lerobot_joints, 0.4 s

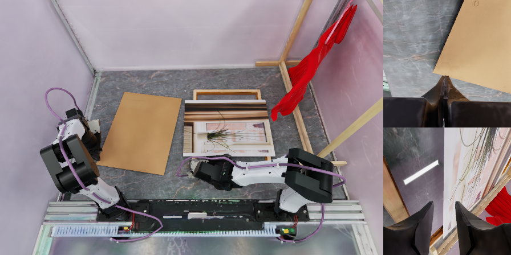R joints 71 90 41 -22 44 -27, 203 -102 47, 72 0 -69, 69 2 72, 30. L joints 28 93 56 -48 -1 19, 220 441 37, 8 5 -100, 18 -98 -4, 0. Camera -163 10 952, 50 3 -87, 0 -100 -3
{"right_j1.pos": 70.8, "right_j2.pos": 90.4, "right_j3.pos": 41.3, "right_j4.pos": -22.4, "right_j5.pos": 43.5, "right_j6.pos": -27.4, "right_grip.pos": 34, "left_j1.pos": 28.5, "left_j2.pos": 93.2, "left_j3.pos": 56.5, "left_j4.pos": -47.9, "left_j5.pos": -0.8, "left_j6.pos": 18.7, "left_grip.pos": 0}

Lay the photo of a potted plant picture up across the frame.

{"right_j1.pos": 69.0, "right_j2.pos": 79.1, "right_j3.pos": 43.3, "right_j4.pos": -23.7, "right_j5.pos": 37.0, "right_j6.pos": -45.3, "right_grip.pos": 34, "left_j1.pos": 28.5, "left_j2.pos": 93.2, "left_j3.pos": 56.5, "left_j4.pos": -47.9, "left_j5.pos": -0.8, "left_j6.pos": 18.7, "left_grip.pos": 0}
